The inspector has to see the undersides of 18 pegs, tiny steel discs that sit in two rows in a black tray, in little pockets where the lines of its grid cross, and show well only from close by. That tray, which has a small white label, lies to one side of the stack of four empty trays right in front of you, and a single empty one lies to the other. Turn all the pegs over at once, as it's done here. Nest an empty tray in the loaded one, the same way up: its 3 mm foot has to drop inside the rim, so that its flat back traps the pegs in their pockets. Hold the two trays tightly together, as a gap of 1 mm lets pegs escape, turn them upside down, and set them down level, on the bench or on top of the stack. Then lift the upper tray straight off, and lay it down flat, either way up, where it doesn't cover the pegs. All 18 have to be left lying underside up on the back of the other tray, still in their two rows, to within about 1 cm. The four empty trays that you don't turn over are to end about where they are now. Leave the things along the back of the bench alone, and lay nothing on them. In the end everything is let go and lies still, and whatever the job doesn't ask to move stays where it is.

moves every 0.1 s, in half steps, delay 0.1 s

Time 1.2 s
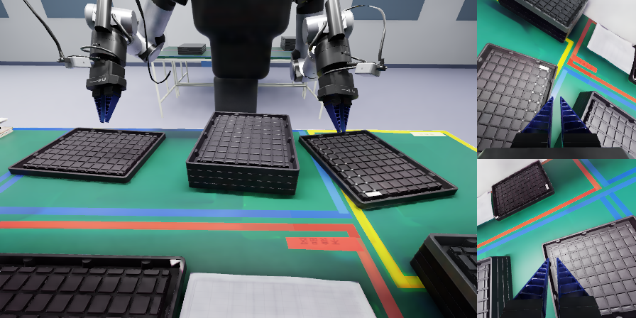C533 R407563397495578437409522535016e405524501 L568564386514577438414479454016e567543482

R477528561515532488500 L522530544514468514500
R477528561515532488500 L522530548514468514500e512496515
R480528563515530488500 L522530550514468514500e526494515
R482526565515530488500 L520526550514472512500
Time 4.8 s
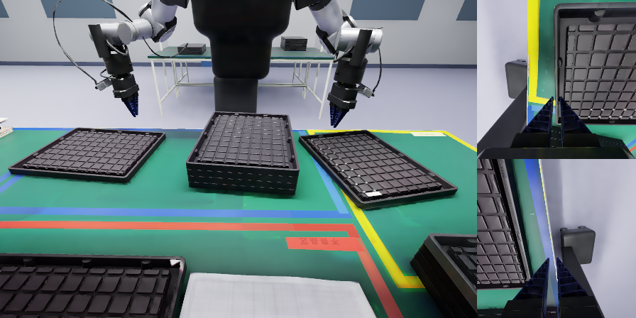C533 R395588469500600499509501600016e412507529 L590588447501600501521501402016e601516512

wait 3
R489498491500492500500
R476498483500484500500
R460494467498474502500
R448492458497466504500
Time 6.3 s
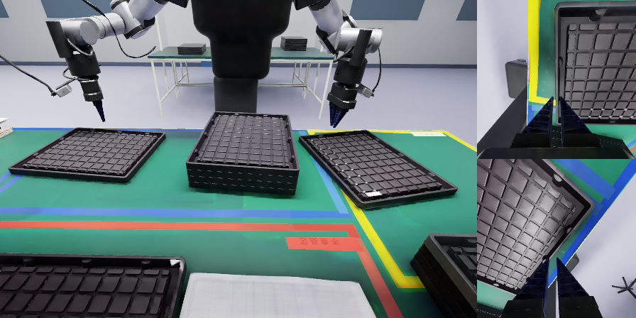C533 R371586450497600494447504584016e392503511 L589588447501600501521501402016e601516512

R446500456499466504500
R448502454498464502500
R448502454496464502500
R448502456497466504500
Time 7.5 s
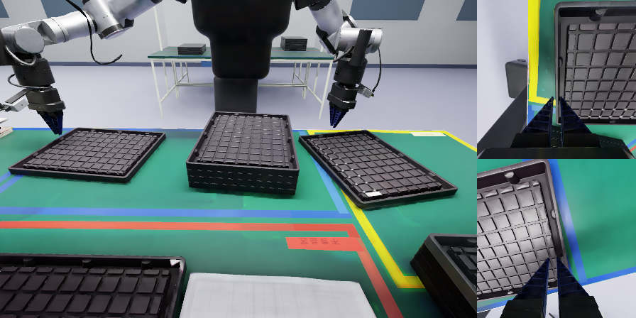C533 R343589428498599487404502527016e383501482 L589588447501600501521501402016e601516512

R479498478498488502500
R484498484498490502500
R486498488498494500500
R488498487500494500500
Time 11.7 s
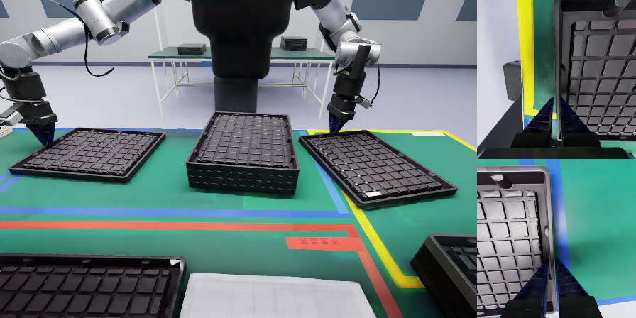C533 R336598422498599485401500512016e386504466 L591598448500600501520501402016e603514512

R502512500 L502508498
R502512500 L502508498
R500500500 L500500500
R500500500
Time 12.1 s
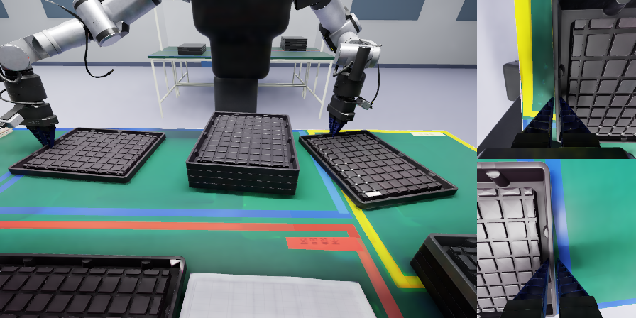C533 R336599422499599485401500512016e387504464 L591599447500600501520501402015e603514511

hold
hold
R500498498 L500498500
R500494498 L500494500
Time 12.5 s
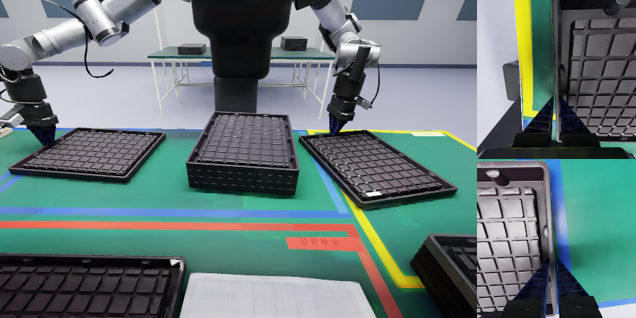C533 R336599422499599485401500512016e387504464 L591599447500600501520501402015e603514512

R500494500 L500494500
hold
hold
hold
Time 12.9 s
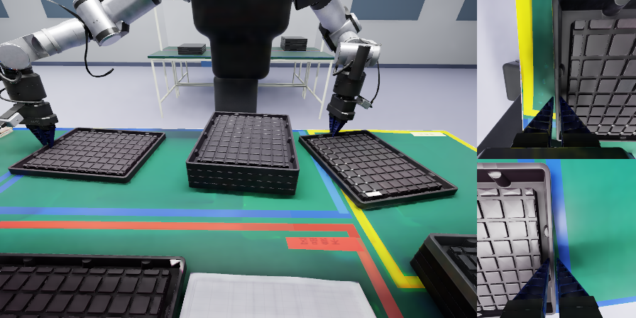C533 R336599422498599485401500511016e386504465 L591598447500600501520501402015e603514512

R500500500500502500484 L502498500500500500485
R500500500500500500484 L502498500500500500485
R500500500500500500492 L500500500500500500492
R500500500500500500492 L500500500500500500492
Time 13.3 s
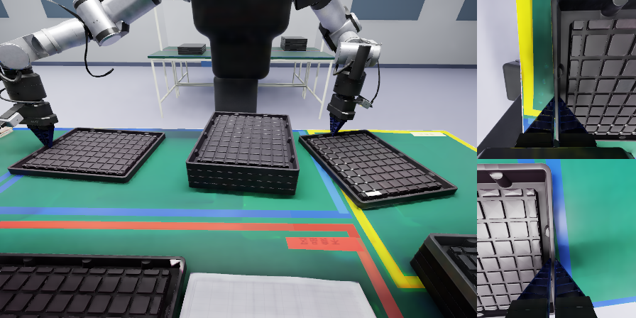C533 R336598422499599485401500512008e386504465 L591598447500600501520501402009e603514512

R500500500500500500492 L500500500500500500492
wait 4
L499480492
L500462486
L502436471
L502418466496502499492
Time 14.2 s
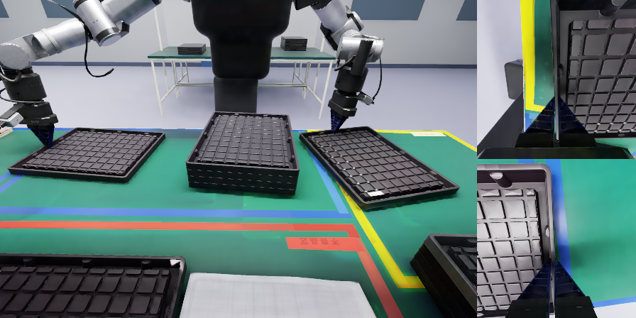C533 R336598422499599485401500512008e386504465 L591593446499600502521502402009e605513510

L496406454494508499492
L490402451494514499492
L484426450494526499492e553454439
L476454457496534499492e552446435
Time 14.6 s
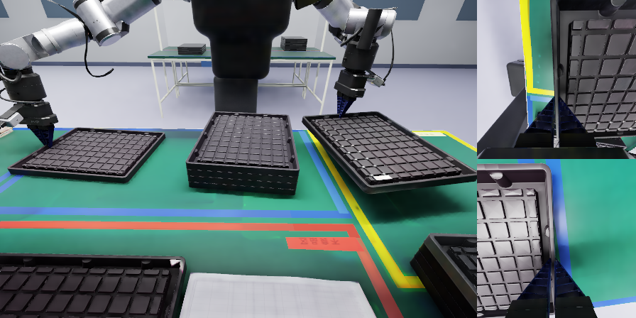C533 R336598422499599485401500512008e386504465 L589574439500600500513500401009e612509502

L472480469498538498492
L469494474498538500492
L467498476498536502492e522470449
L471500475498536502492e524462447
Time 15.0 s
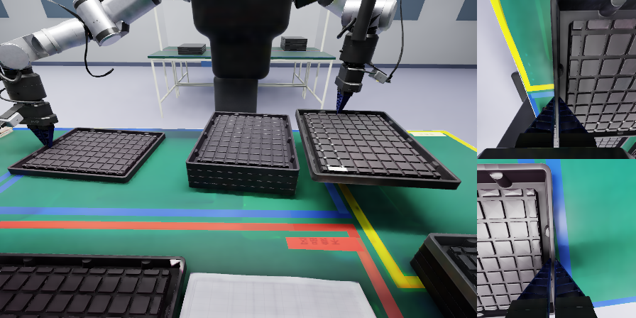C533 R336598422499599485401500512008e386504465 L584570433500600499486499401009e619502490

L473500479500538500492
L469500478500536500492
L469500478498536500492
L471500479498536500492e504488449
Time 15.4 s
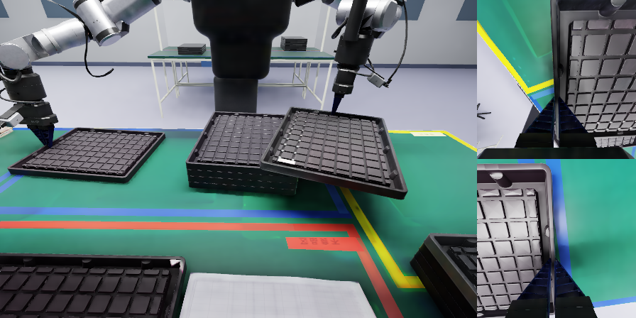C533 R336598422499599485401500512008e386504465 L577570429499600499460499409009e622498480

L473500479500536500492e503486447
L471498479500538500492
L469498480500536500492
L467500480500536500492
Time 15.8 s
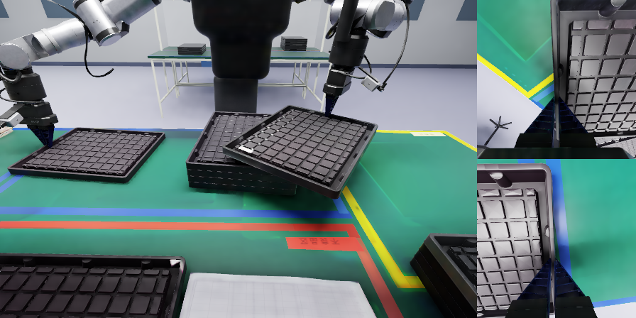C533 R336598422499599485401500512008e386504465 L572570425499600499436499423009e621497470

L469500482498536502492e492496455
L469500482498536502492e493492457
L472500483500536500492
L468500484500536500492
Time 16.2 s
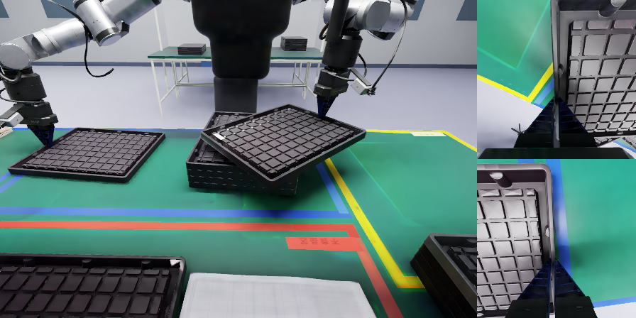C533 R336598422499599485401500512008e386504465 L566570422499600499418499443009e619498461

L468498484500536500492
L470498484498536500492e487492457
L470500484498536500492e489486457
L472500485500536500492
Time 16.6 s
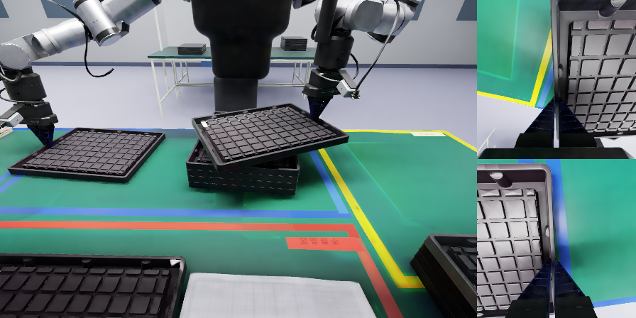C533 R336598422499599485401500512008e386504465 L559570419499600500406499467009e616500453

L468500486500536502492
L470500486500536502492
L476510487500528500492e484494466
L483518490500518498492e486492471
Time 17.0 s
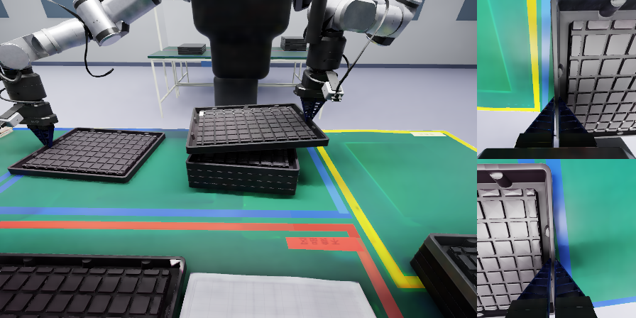C533 R336598422499599485401500512008e386504465 L554571417498600500400498493009e612501446

L489518493500514498492
L489510495500508500492
L494508497
L498510496e499490492
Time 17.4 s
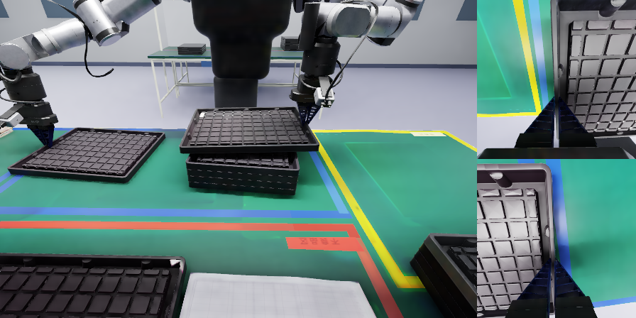C533 R336598422499599485401500512008e386504465 L552573416500600501400500501009e610500443

L498512498498500498492e499488492
L500510498
L498512498
L498512498
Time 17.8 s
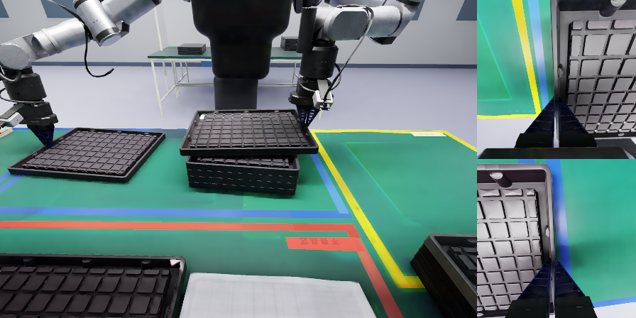C533 R336598422499599485401500512008e386504465 L552576416501600500400501501009e610499442

L498508500
L498504500
Le499492494
Le499492494
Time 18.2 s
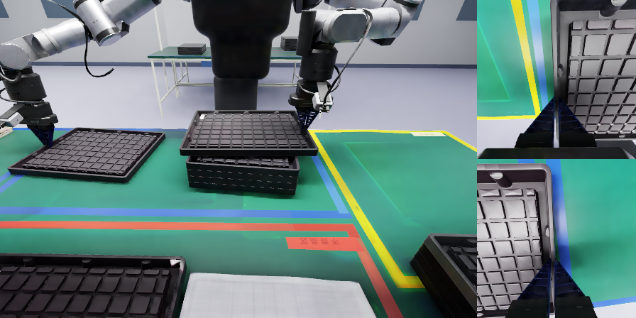C533 R336598422499599485401500512008e386504465 L552577416501600500400501501009e609500442

hold
hold
hold
R500484500 L500500500500500500514
R500466500 L500500500500500500509
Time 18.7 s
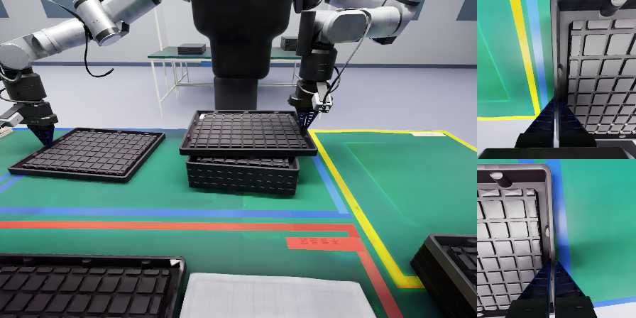C533 R336598422499599485401500512008e386504465 L552577416501600500400501501009e610499442

R497444494 L500500500500500500506
R499432490
R499426488498500498492 L500496500
R499428488 L500490500
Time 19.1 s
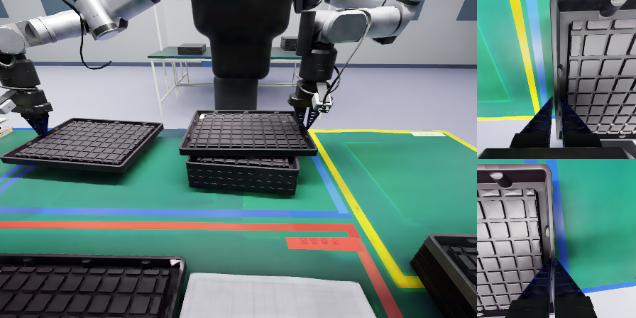C533 R336587421499599486401501512008e383499471 L552577416500600500400500501018e610498441

R499440488 L500490500
R501440488498498498492 L502482498e501480490
R501434488 L502474500e503474490
R497440488 L500464498
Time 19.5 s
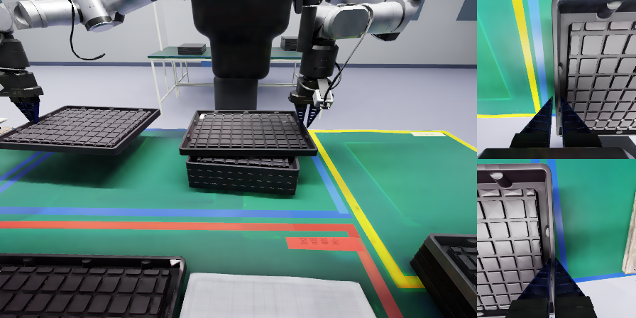C533 R336574420500599485401502511008e381494472 L552574416500600500400500501018e610496441

R501454490 L500458500
R501478496 L505458495499502506500
R500492496 L510464497500500514500
L508480499499500510500
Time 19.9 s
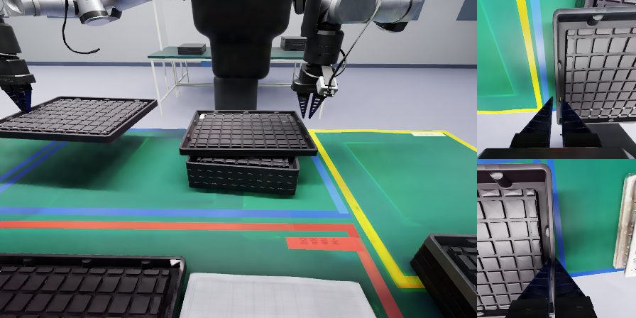C533 R336566418500599485401502511008e380490472 L552567416498600500400498502018e612491441

L506484499499500508500
L504480501499500512500
L510480497499500512500
L508484499499500508500
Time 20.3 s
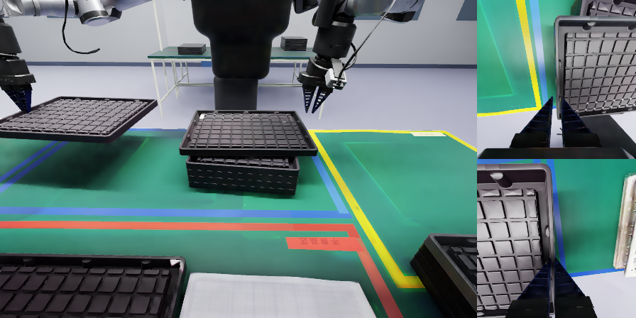C533 R336566418500599485401502511008e380490472 L553562415490599500401490501018e617486446

L506488499499498506500
L502490502
L504490500500500504500
L504490500501502506500
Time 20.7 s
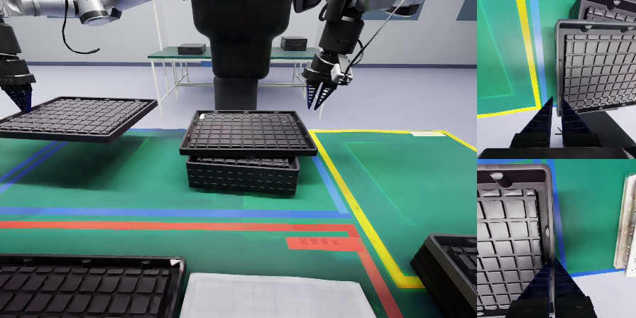C533 R336566418500599484401502511008e380490472 L555559415484599500401484500018e619481450

L506490499499500506500
L504492500
L502496502
hold
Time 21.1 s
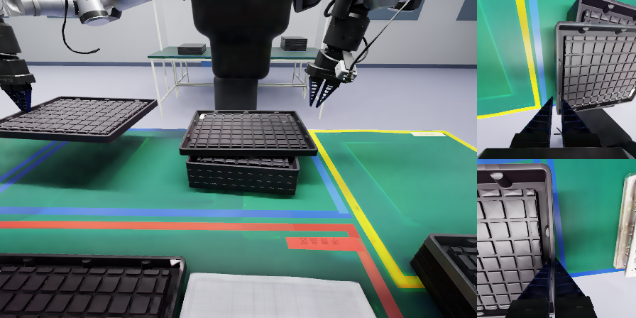C533 R336566418500599484401502511008e380490473 L556557415481598499402481500018e620479452

hold
hold
R520500500
R540500497
R562502498502496498492
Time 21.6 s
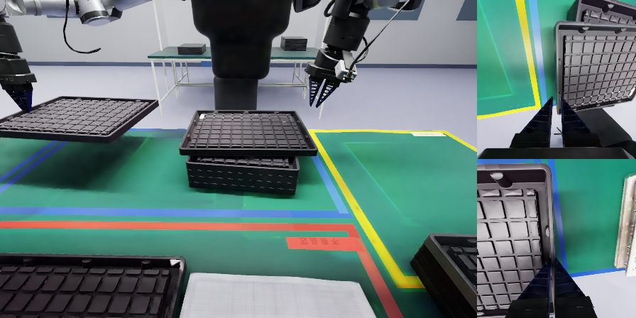C533 R338566418500599484401502512008e380490474 L556557415481598499402481501018e620479452

R572502499
R558502499
R558504499
R566502498500498500492
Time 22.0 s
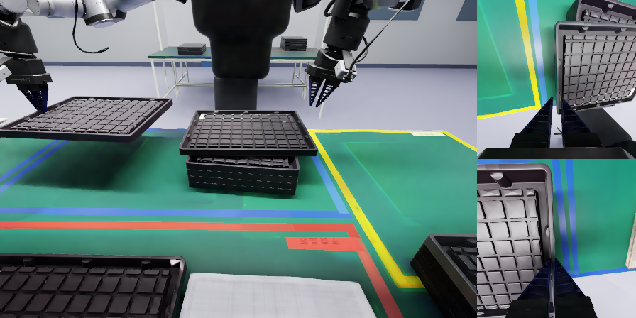C533 R351566417501599485401503511008e380492481 L556557415481598499402481501018e620479452

R574502497
R542502499
R542502501500496500492
R561502501
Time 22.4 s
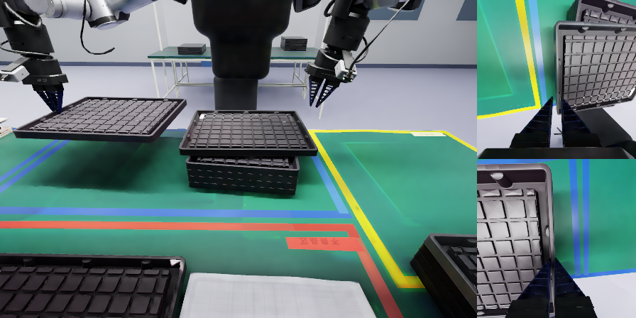C533 R363566416502599484401503510008e381494484 L556557415481598499402481501018e620479452

R574502499500496500492
R544502501
R545504503e499494504
R561504501502498502492e498494502
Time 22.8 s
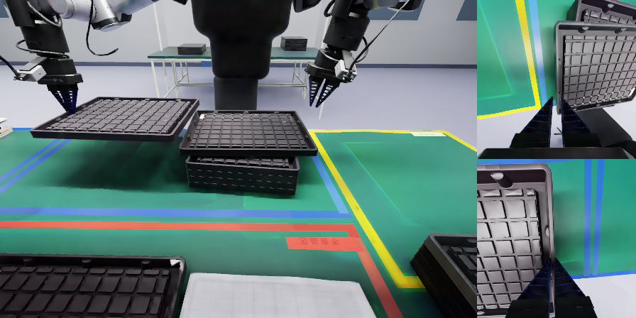C533 R374565415502599484400503509008e381495486 L556557415481598499402481501018e620479452

R575504501
R544502501
R546502498
R562502498500498500492
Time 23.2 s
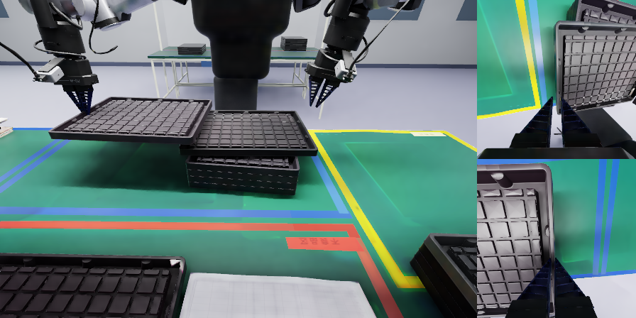C533 R385565415501599485400502508008e381495486 L556557415481598499402481501018e620479452

R578502496
R546502498e497490492
R546502498e495488491
R561502503500498500492
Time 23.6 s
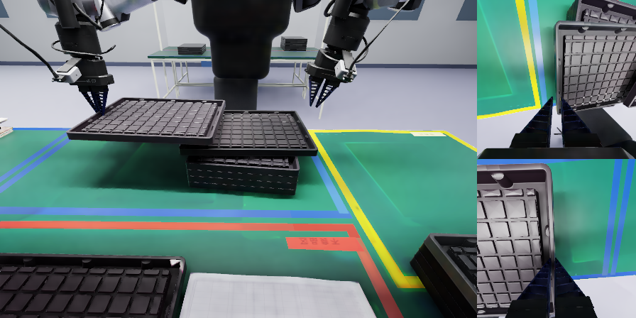C533 R397566414501599485400503507008e381495483 L556557415481598499402481501018e620479452

R577500501500494500492
R546500498
R546502498
R563502500e500496470
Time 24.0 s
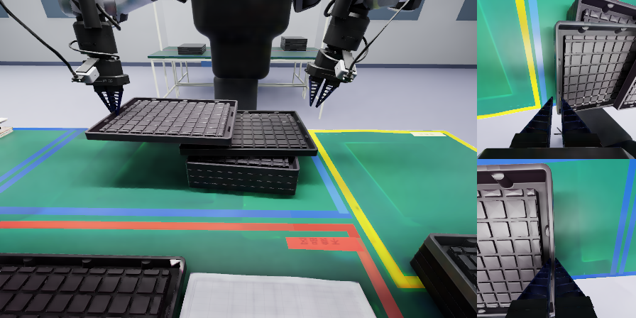C533 R407565414501599485400502506008e381495479 L556557415481598499402481501018e620479452

R579502500500494498492e501496460
R544500501500494500492
R546500500
R563500500
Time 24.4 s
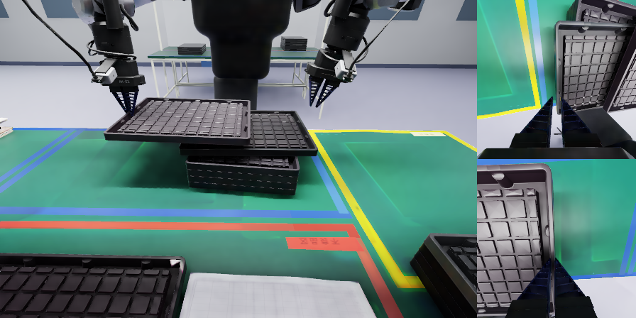C533 R419566414501599485400502504008e382496473 L556557415481598499402481501018e620479452

R581500500500494498492e512510450
R548500498e502490466
R544500501
R561502503
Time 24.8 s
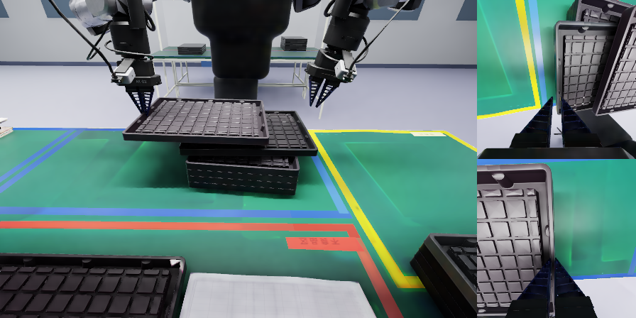C533 R430566414501599486400502503008e384498464 L556557415481598499402481501018e620479452

R579500500498496498492
R548500500e509490459
R549500502e510482454
R559500503500496502492
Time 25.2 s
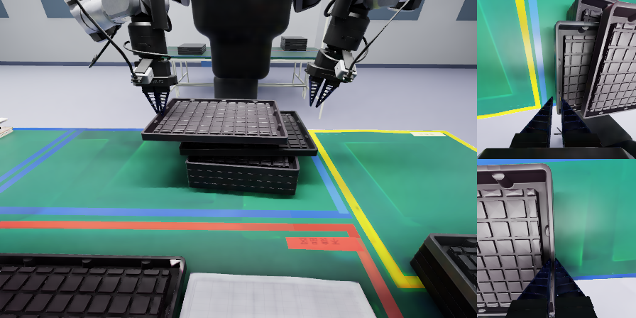C533 R442566414502599485400502503008e388501455 L556557415481598499402481501018e620479452

R575500501500494498492
R548498500e521496459
R536500500e515482462
R534502500
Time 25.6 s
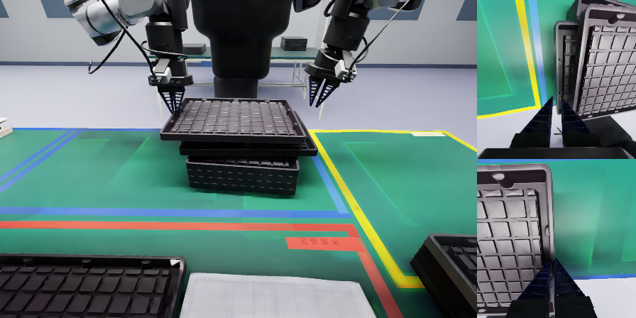C533 R453565414502599485400503501008e394502446 L556557415481598499402481501018e620479452

R538504501500496500492
R530504500e518488468
R526502501e510476469
R514500500
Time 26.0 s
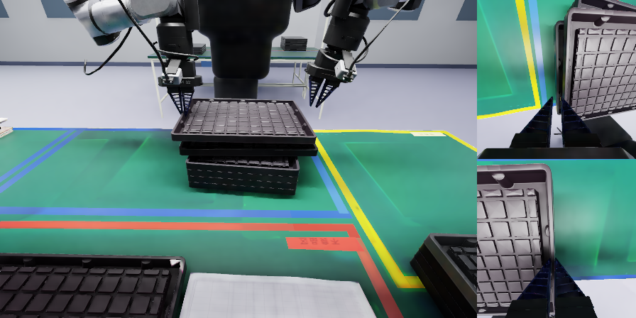C533 R459566414502599485400502500008e397501440 L556557415481598499402481501018e620479452

R510506501
R510512501
R510512501e504480483
R510512503e503476479
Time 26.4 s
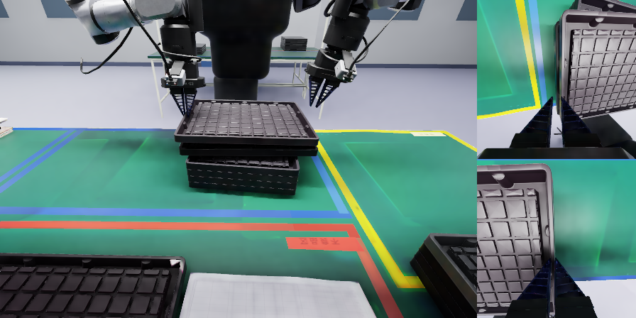C533 R461567414502599485400502500008e399500438 L556557415481598499402481501018e620479452

R506512499
R506510499
R506504501
R504500501e505492491
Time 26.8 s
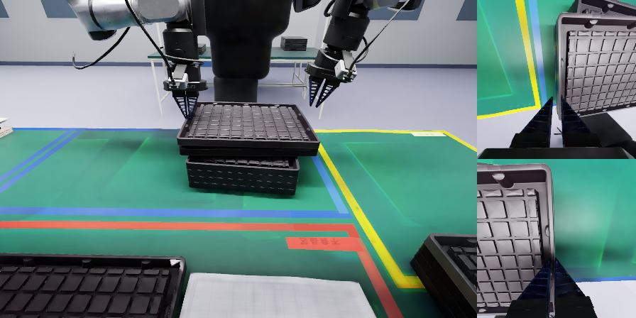C533 R462569414502599485400502500008e399497436 L556557415481598499402481501018e620479452

R504500501e505492491
hold
hold
hold
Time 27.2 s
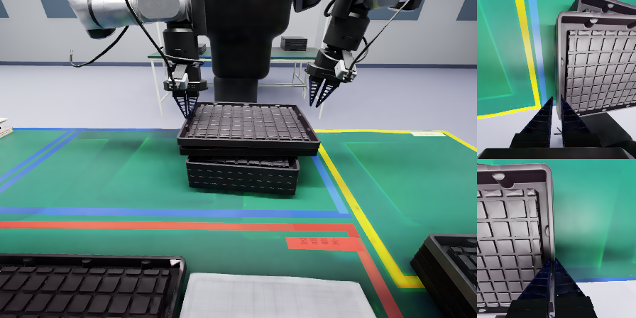C533 R462569414502599485400502500008e399496435 L556557415481598499402481501018e620479452

hold
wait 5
R500502500
R499504504
R499506506
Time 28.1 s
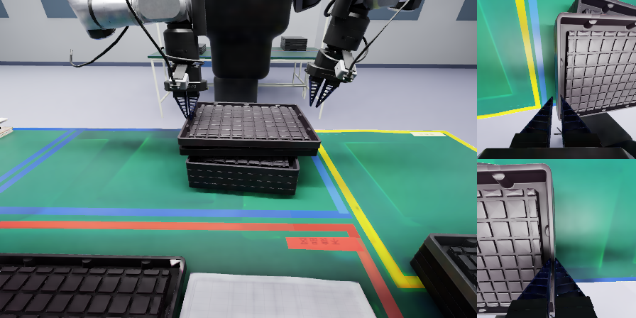C533 R462569414502599485400502500008e399496435 L556557415481598499402481501018e620479452

R499506506
R498510502e498488496
R498512502e498488496
R494512499
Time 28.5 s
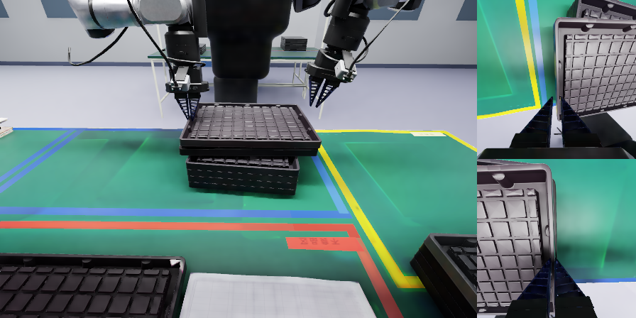C533 R463571415503599485400503499008e399496435 L556557415481598499402481501018e620479452

R494514499
R494510499
R494506501
R494504501
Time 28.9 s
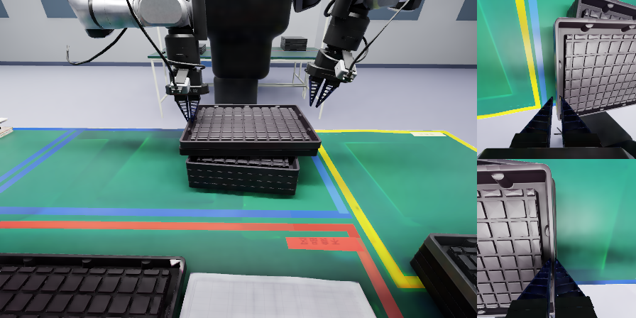C533 R463572415503599485400503499008e399496435 L556557415481598499402481501018e620479452

R494504501
R494504501
R496504500
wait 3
R496498502
R494494503500502500492
R496496502
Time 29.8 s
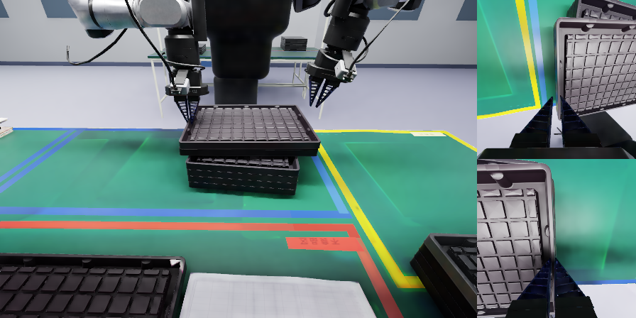C533 R462572415502599485400502500008e399496435 L555557415481598499402481501018e620479452

R502496502
R502500502
R502504502
R502502502
hold
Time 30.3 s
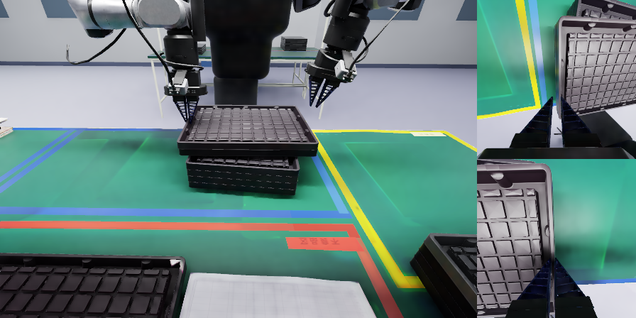C533 R461573415502599485400502501008e398496436 L555557415481598499402481501018e620479452

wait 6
R502500502500500500514
R502500502500500500509
R504500501500500500506
R504498500
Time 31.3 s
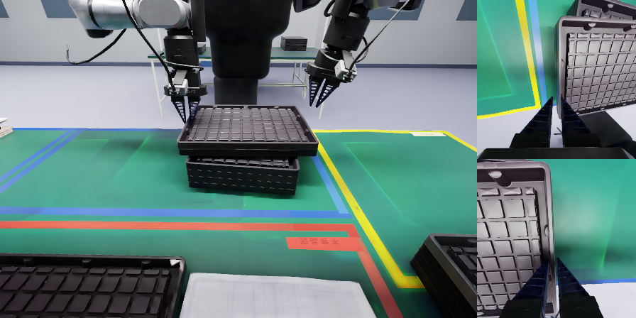C533 R461573416502599485400502501018e398496436 L555557415481598499402481501018e620479452

hold
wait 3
R502494500
R502488500
R502478500
